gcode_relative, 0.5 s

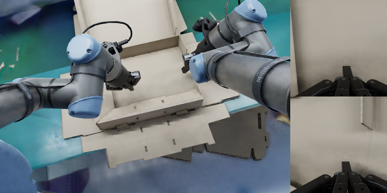R 564 -29 48, -8 51 -85, 39 -77 -50, 0. L 461 157 58, 23 -20 -95, 32 -91 27, 0. Camera 84 -15 752, 44 15 -89, 16 -98 -8

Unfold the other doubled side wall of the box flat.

T1 G91 G1 X-5.5 Y14.4 Z-16.2 A1.0 B0.3 C-0.1 S0.0
T2 G91 G1 X-1.9 Y20.8 Z20.2 A26.5 B20.0 C5.7 S0.1
